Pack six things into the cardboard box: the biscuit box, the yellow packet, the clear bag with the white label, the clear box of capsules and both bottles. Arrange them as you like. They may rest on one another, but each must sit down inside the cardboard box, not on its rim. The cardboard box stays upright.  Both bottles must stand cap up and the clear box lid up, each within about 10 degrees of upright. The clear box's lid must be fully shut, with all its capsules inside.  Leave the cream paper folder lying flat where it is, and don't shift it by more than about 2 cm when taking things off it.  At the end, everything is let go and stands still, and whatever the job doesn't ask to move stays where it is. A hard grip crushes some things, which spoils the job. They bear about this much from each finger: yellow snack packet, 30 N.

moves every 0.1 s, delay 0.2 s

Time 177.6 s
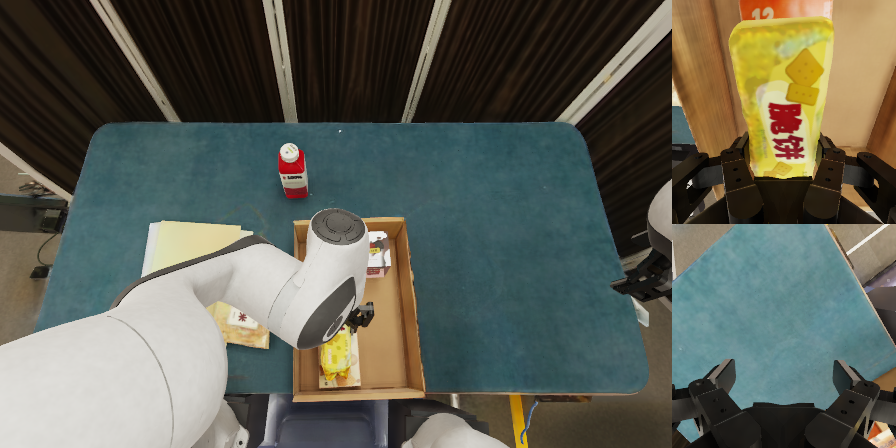C569 R616639287500600499441499419085e549550191 L501689265499595470600503504053e441548222

L500512494
L500512494
L500512494
L500511494
L500508494
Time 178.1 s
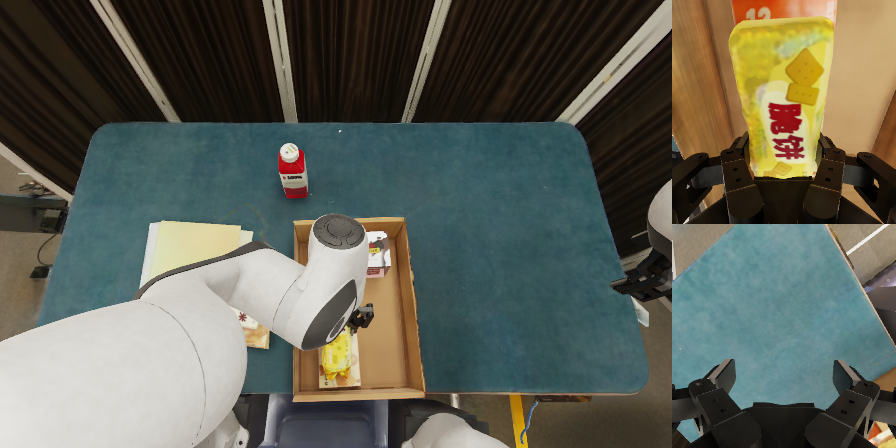C569 R616639287500600499441499419085e549550191 L501693265499595470600502504053e444549225

L500505494
L500502494
L500501494
L499501495
L498501496
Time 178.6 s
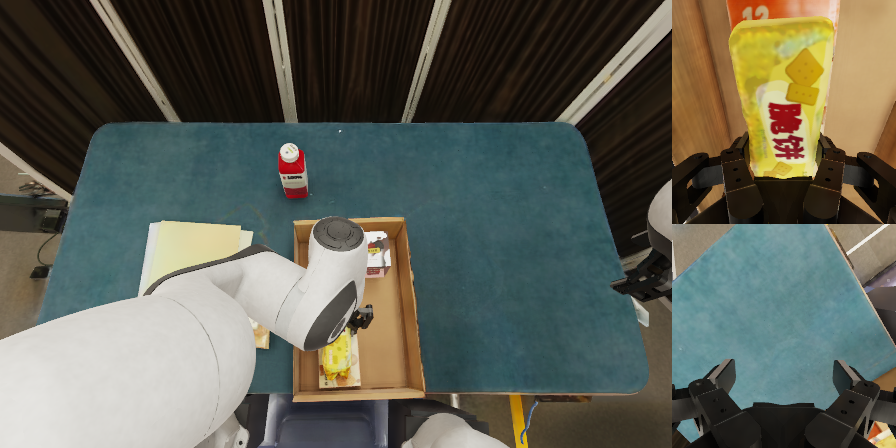C569 R616639287500600499441499419085e549550191 L501695265500595470600502504053e445549226

L498500497500500499522
L498500497500500500522
L498499497500500500520
L499498500500500500508
L500497502
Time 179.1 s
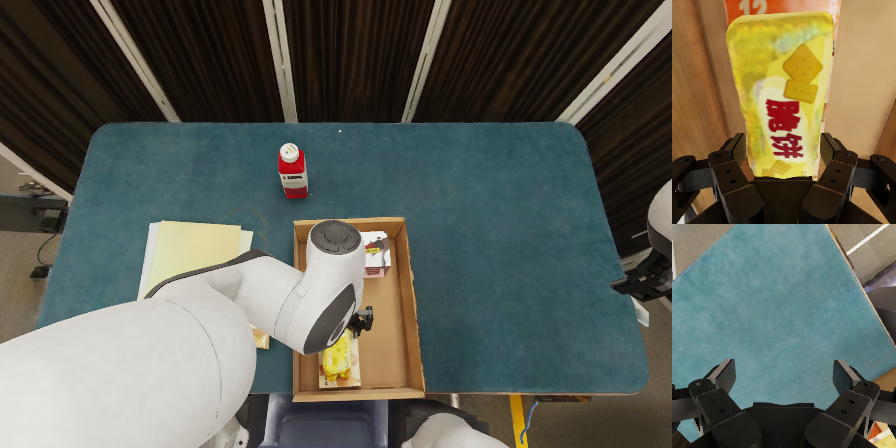C569 R616639287500600499441499419085e549550191 L501696263500595469600501504074e445549226

L500497503
L500497503
L500497503
L500497503
L500497502
L500497502
L500498501
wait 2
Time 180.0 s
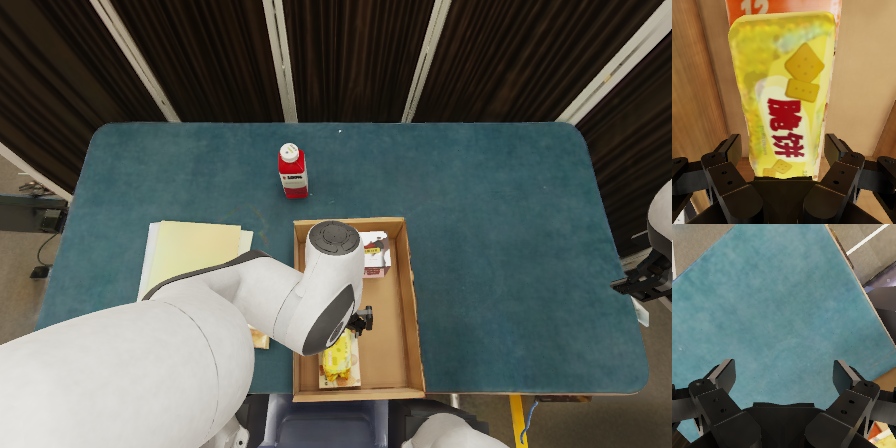C569 R616639287500600499441499419085e549550191 L501695264501595470600500504074e445549225

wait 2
L499488499
L500476499
L497460511502500500500
L494448523505500500500
L489451535507499501510
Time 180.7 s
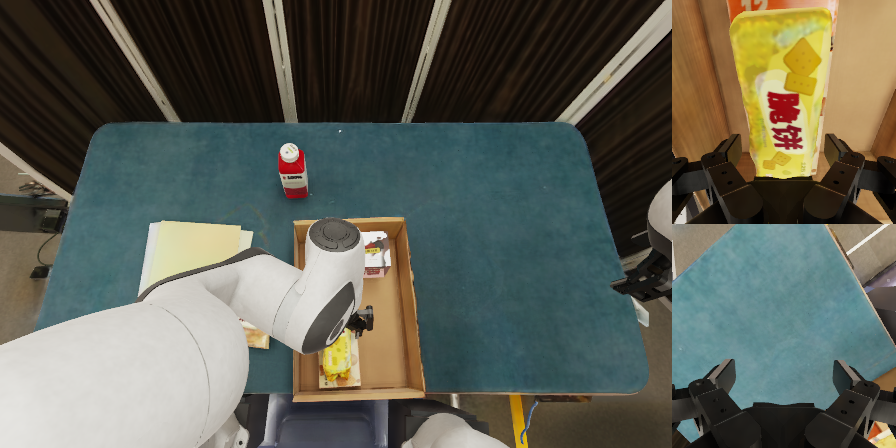C569 R616639287500600499441499419085e549550191 L501691264501595468600500503074e442548223

L486459540507498501510
L485470542506498502509
L489485529504499503500
L491490531503500503500
L491492534503501503500
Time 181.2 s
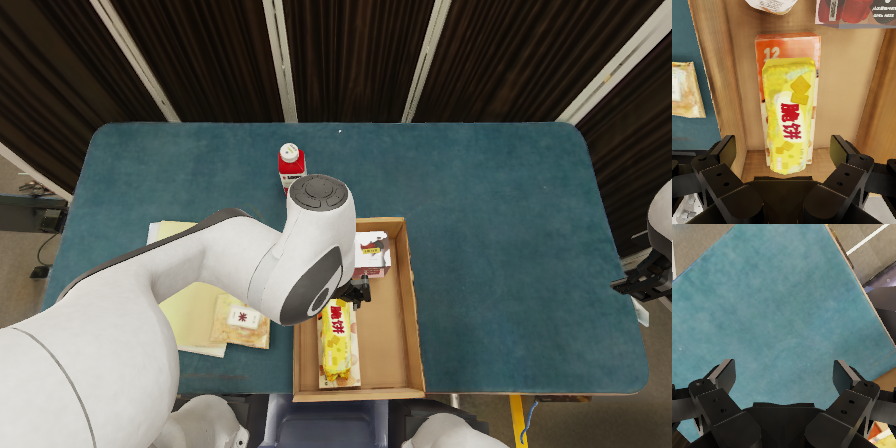C569 R616639287500600499441499419085e549550191 L497675277503597475600498505084e434548216

L489490542504501503500
L492494534503501503500
L492497536502501503500
L492499539502501503500
L490499546503502503500
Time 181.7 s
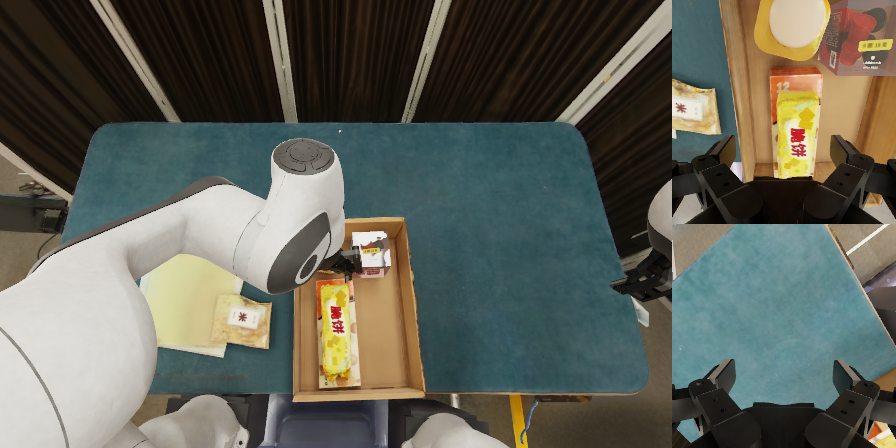C569 R616639287500600499441499419085e549550191 L494669288503598480600498506084e433548216

L493503537502502503500
L493504540501502503500
L493504542502502504500
L492503548502502504500
L494505539501501504500
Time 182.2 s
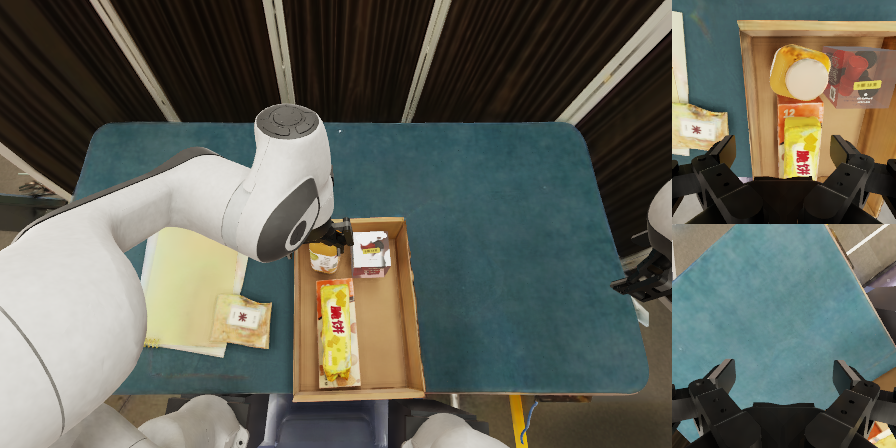C569 R616639287500600499441499419085e549550191 L490666301503599485600497506084e435548219

L494505541501501503500
L493506544502502503500
L491505549503502504500
L494506539502502504500
L494507542502502504500
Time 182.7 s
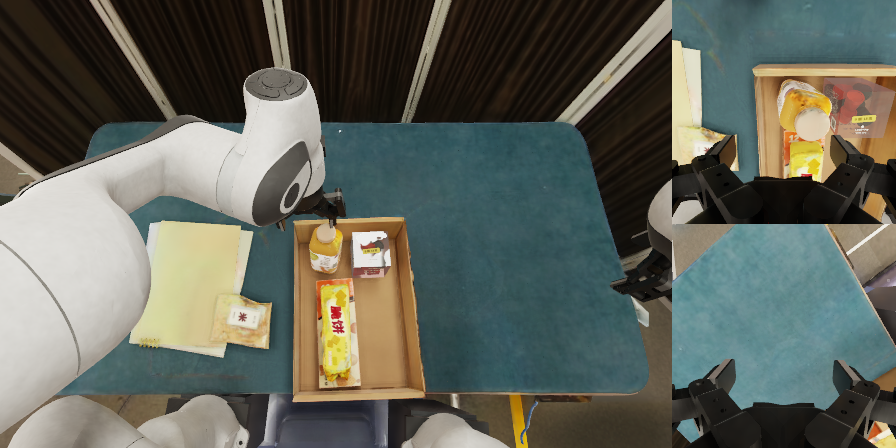C569 R616639287500600499441499419085e549550191 L486663315503599489600497506084e437548225

L494507544502502503500
L492506550503502503500
L494508541502502503500
L493509543502501504500
L494509545502501504500
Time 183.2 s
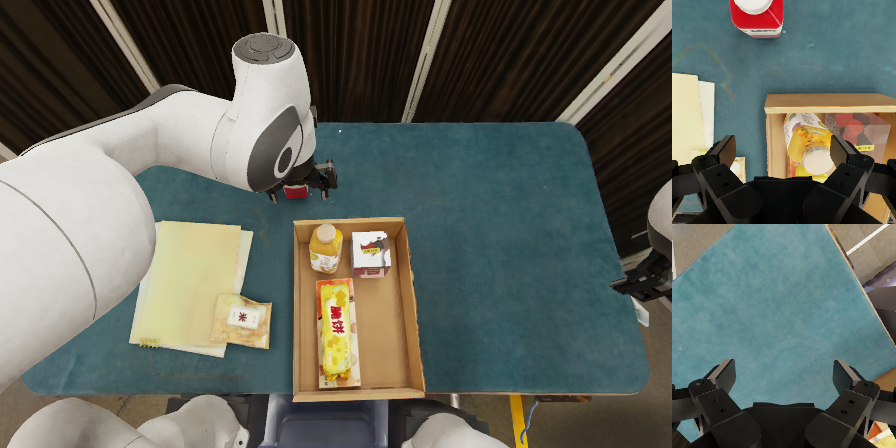C569 R616639287500600499441499419085e549550191 L482660328503600493600497506084e439549231

L493509551503502504500
L495510542502502503500
L495512542502502503500
L495514540502502503500
L496514539502502503500
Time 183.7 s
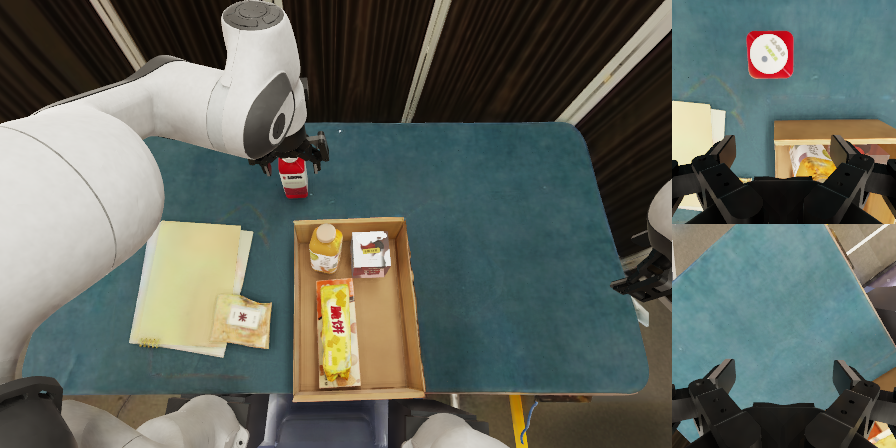C569 R616639287500600499441499419085e549550191 L478659341502600496600498506084e442551238

L496514537502501503500
L498514533502501503500
L500517528502501503500
L501518524501502503500
L501519522501502503500
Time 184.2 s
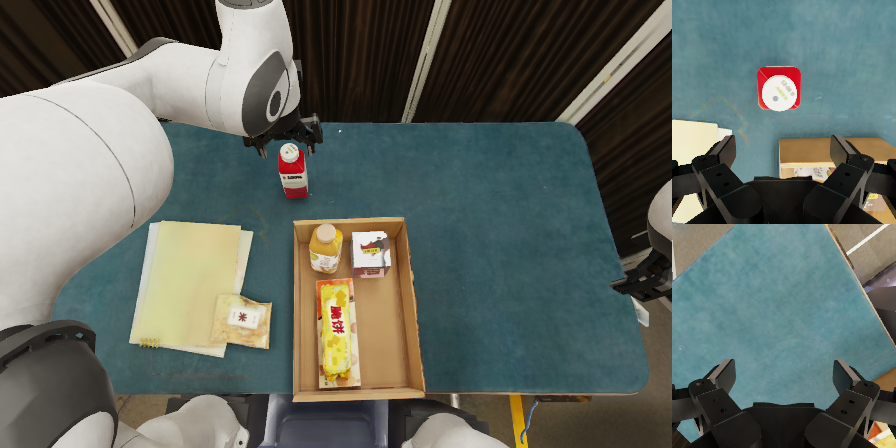C569 R616639287500600499441499419085e549550191 L476659350502600498600498506084e443553244

L501520521502502503500
L501519520502502502500
L501519520502502502500
L501519519502502502500
L502517517
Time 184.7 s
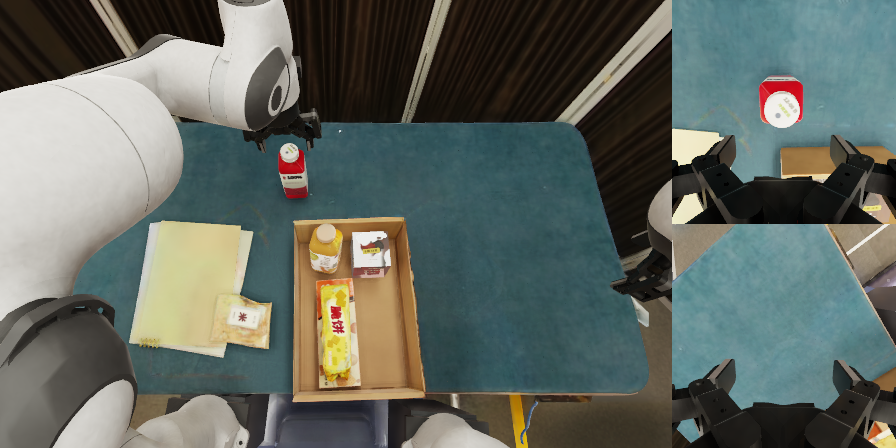C569 R616639287500600499441499419085e549550191 L475661354501600499600499505084e444554247

L503516514
L504515512
L504514511
L504513511
L504513511
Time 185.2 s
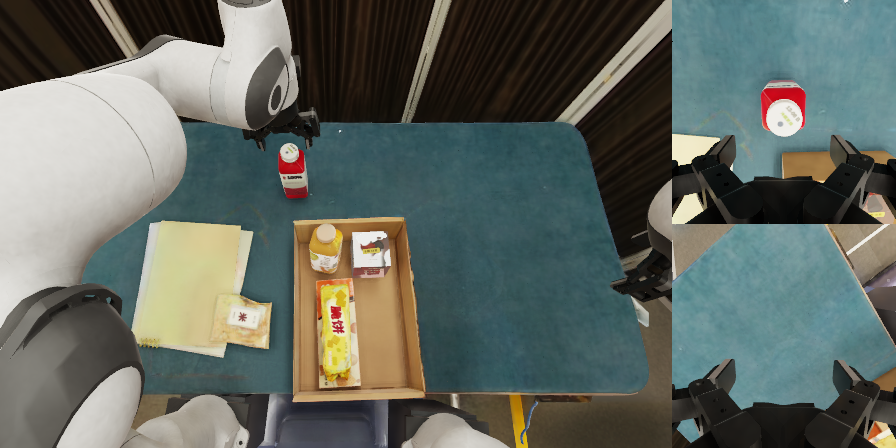C569 R616639287500600499441499419085e549550191 L474662355501600500600499505084e445555249

L503512510
L503510507
L503505504
L503500501
L502497499
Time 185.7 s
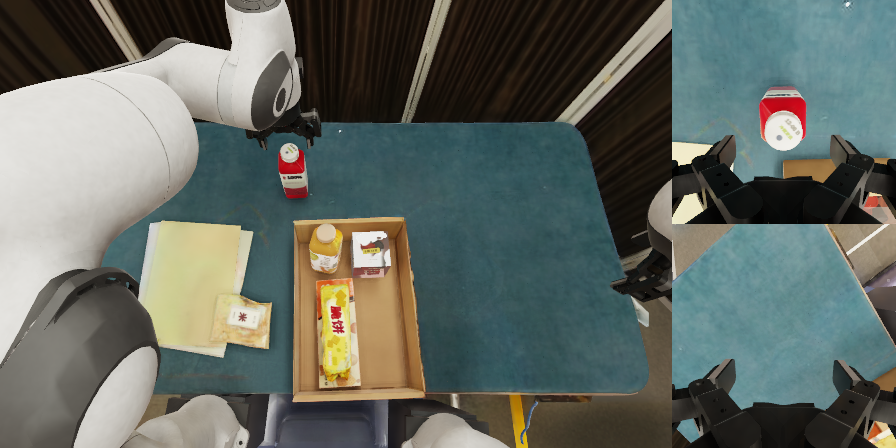C569 R616639287500600499441499419085e549550191 L475666358500600500600500504084e446557251

L500496497
L499497497
L499498496
L499498496
L499498496
L499498496
L499498496
L499498496
L499498496
L499498496
L499499496
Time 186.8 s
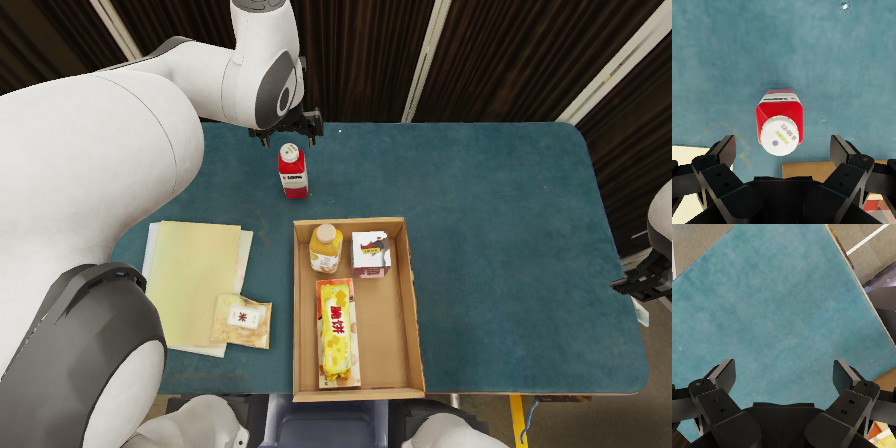C569 R616639287500600499441499419085e549550191 L475666359500600501600500503084e447557252

L499500496
L499500497
hold
hold
hold
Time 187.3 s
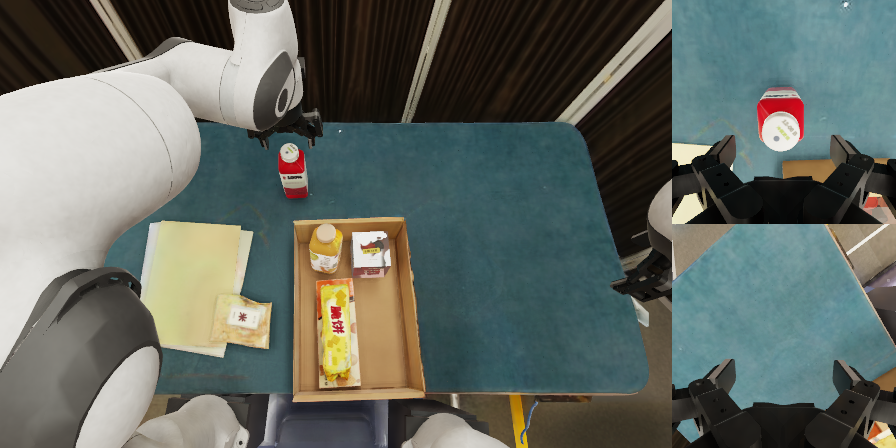C569 R616639287500600499441499419085e549550191 L475666358500600501600500504084e446557251

hold
L499509503
L499517504
L499525505
L500532507
L500528509
L501522510
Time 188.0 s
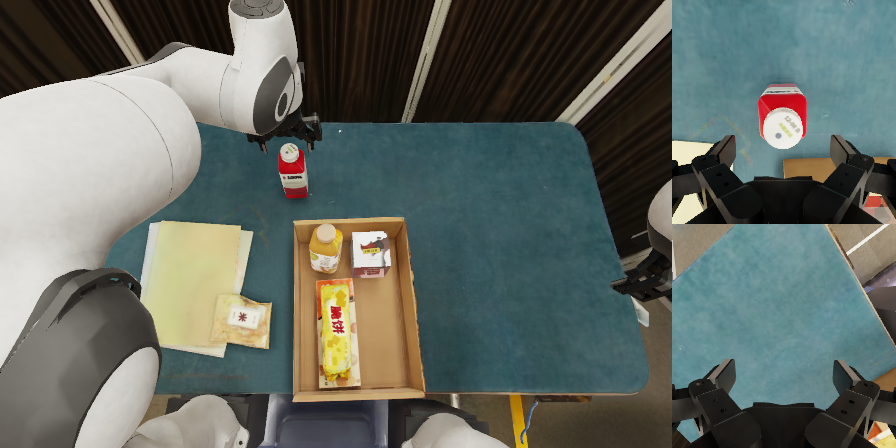C569 R616639287500600499441499419085e549550191 L475669356499600500600501504084e446557251

L502515511
L502509511
L502508511
L502507510
L502506508500500500460
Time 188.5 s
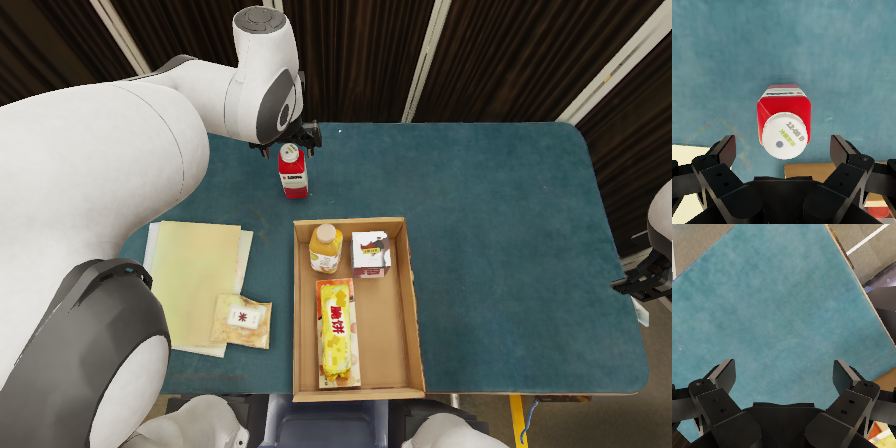C569 R616639287500600499441499419085e549550191 L474673357499600500600501504084e447558253

L501504506500500500460
L501501505500500499460
L501499503500500499460
L501498501500500499460
L501498499499500499460
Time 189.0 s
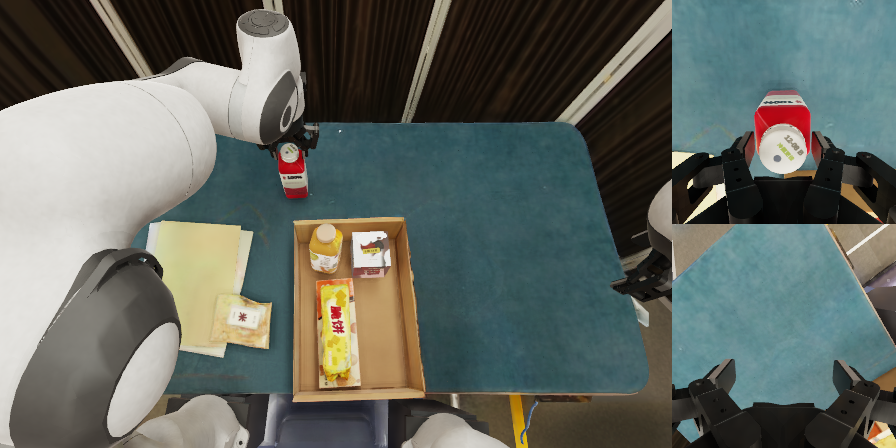C569 R616639287500600499441499419085e549550191 L475675359499600501600501504040e448559255

L501498498499500499463
L501498498499500499463
L501498498499500500463
L501498498
L501498498
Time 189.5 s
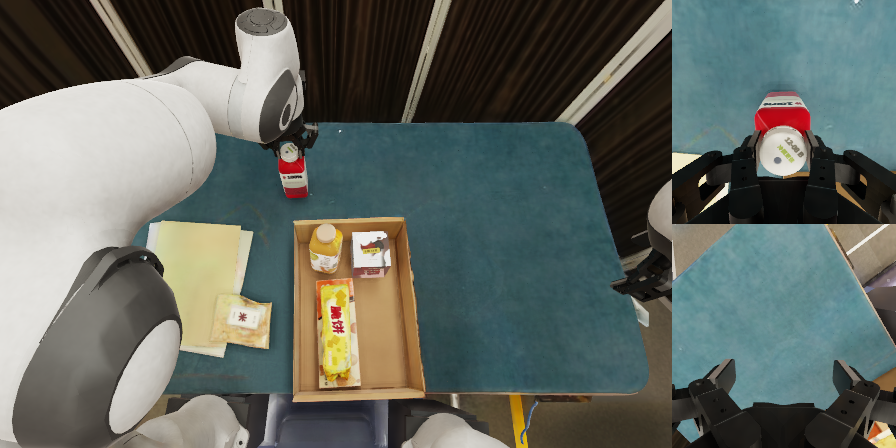C569 R616639287500600499441499419085e549550191 L475675359499600501600501505037e448559255

L501498499
L501498499
L501489499
L501480500
L501466501
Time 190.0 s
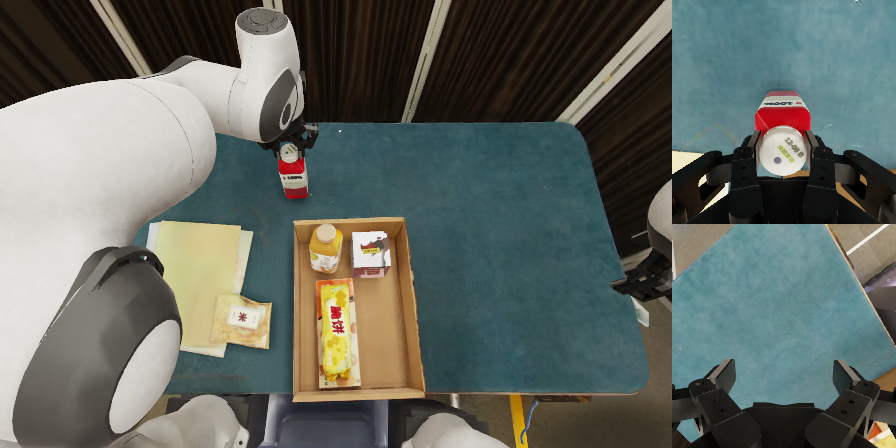C569 R616639287500600499441499419085e549550191 L475674359499600500600501505037e448559255

L500455501
L499450500
L498450498
L497462496
L496475496
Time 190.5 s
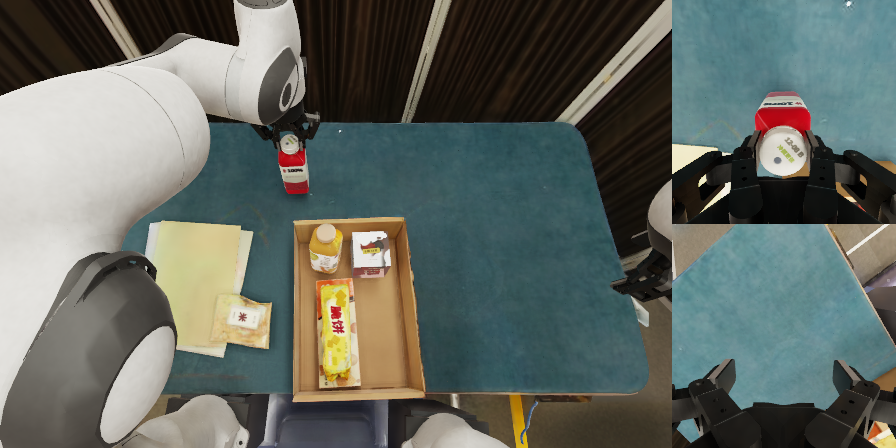C569 R616639287500600499441499419085e549550191 L476664360500600498600500504037e447558254

L495486496
L495491496
L495492496
L495492496
L495492496
L495493496
L495495496
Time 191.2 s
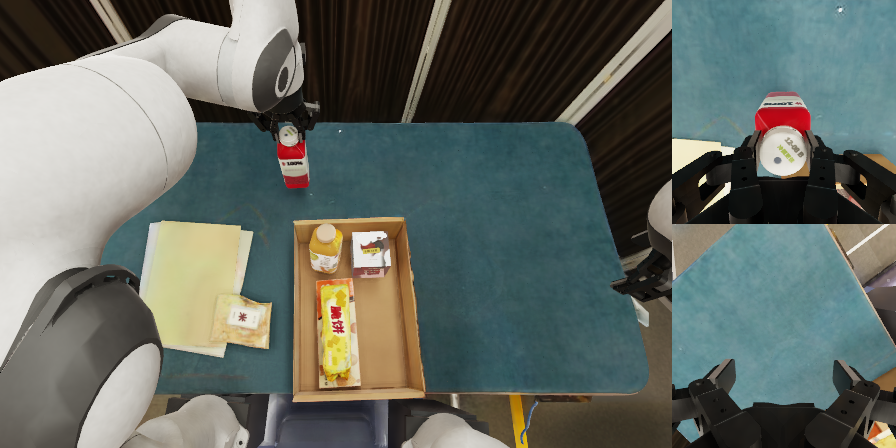C569 R616639287500600499441499419085e549550191 L476659360500600499600500504037e446557251

L496498496
L498500497
hold
L501502501
L502501502
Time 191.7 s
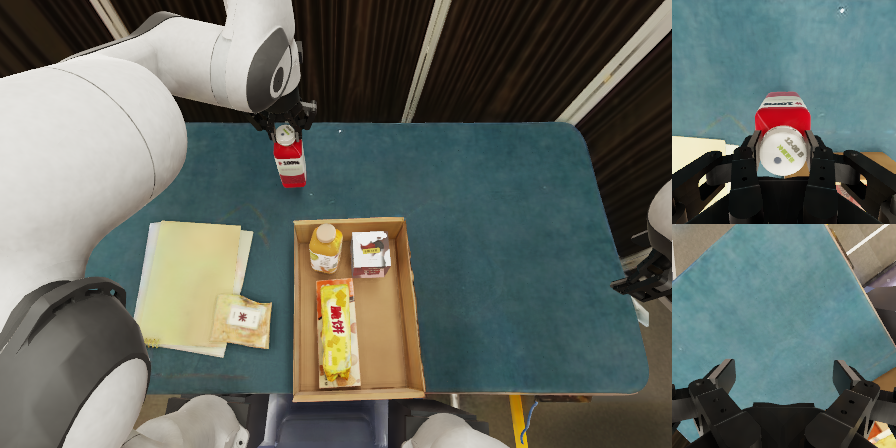C569 R616639287500600499441499419085e549550191 L474658358499600500600501504037e445556249

L502501503
L502501503
L501501503
L501501503
L500501503
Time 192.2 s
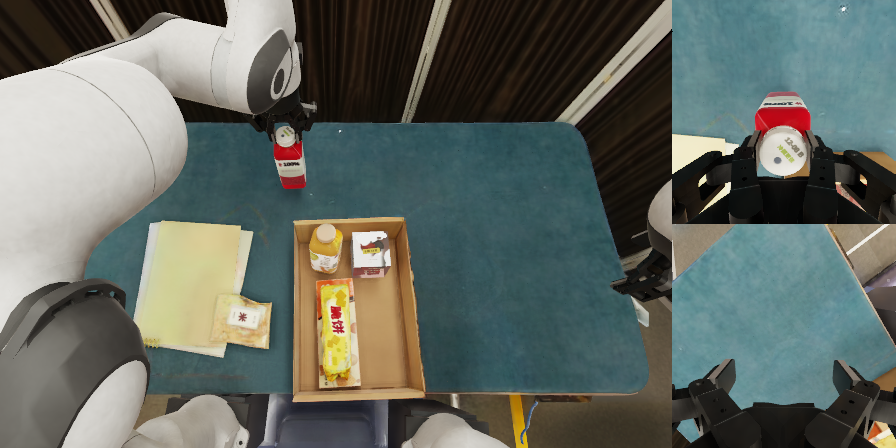C569 R616639287500600499441499419085e549550191 L475658358499600500600501505037e445555249

L500501502
L500501502
L500501502
L500501502
L501488501
L502474500
L505454495
L507437489
L513428477
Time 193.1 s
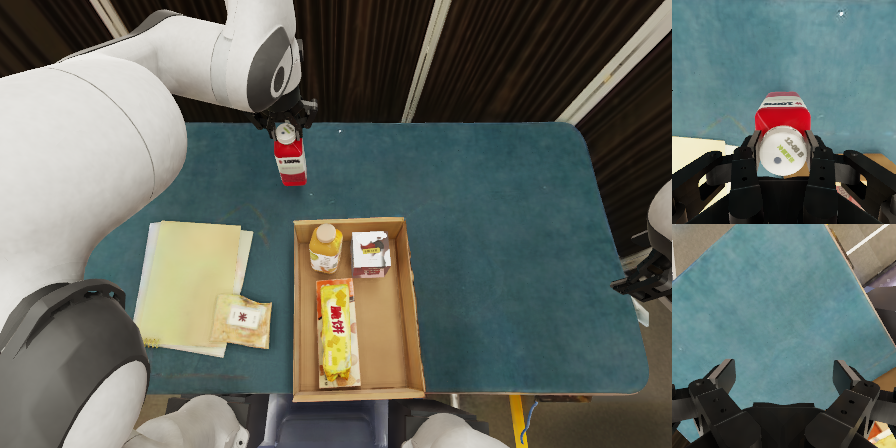C569 R616639287500600499441499419085e549550191 L475654359499600501600501505037e445555247

L517426467
L524436456
L529446448
L530462447
L528476448
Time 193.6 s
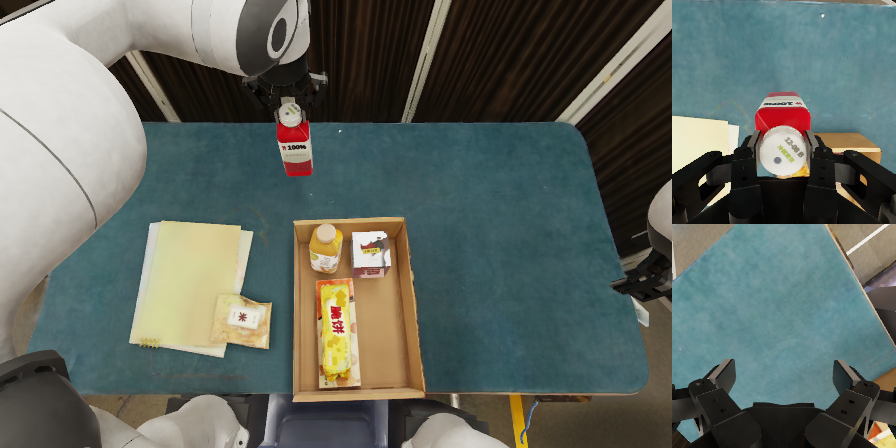C569 R616639287500600499441499419085e549550191 L483630350499600501600501505037e442551238

L524485450
L522492451
L521494451
L521494451
L521495450
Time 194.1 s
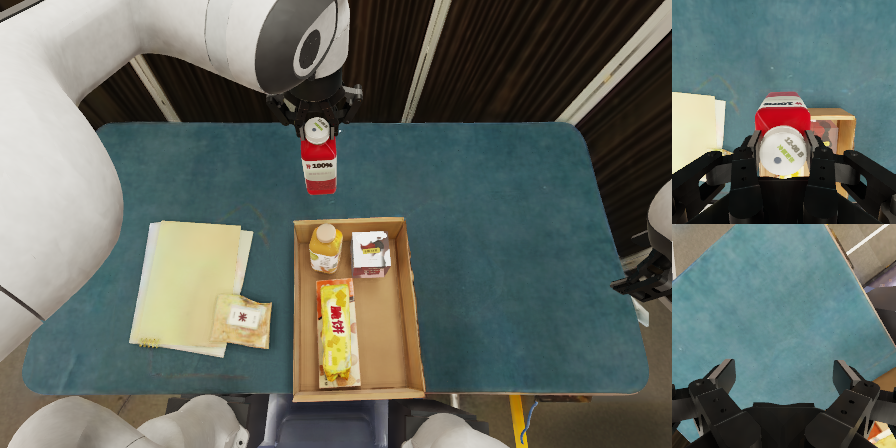C569 R616639287500600499441499419085e549550191 L495623334500600501600500505037e439549228

L521496449
L522497449
L522499449
L522501450
L523501450
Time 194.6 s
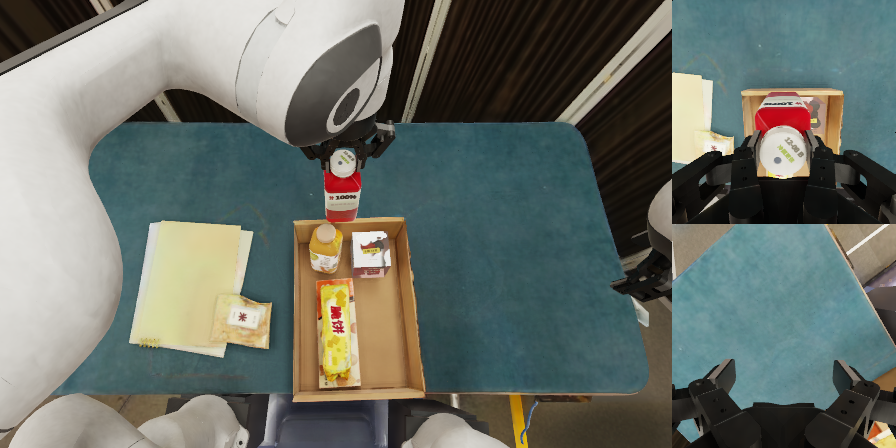C569 R616639287500600499441499419085e549550191 L505623319498600501600502505037e437548221

L523503451
L525504451
L525505452499500497490
L526508452499500497490
L525511453499500497490
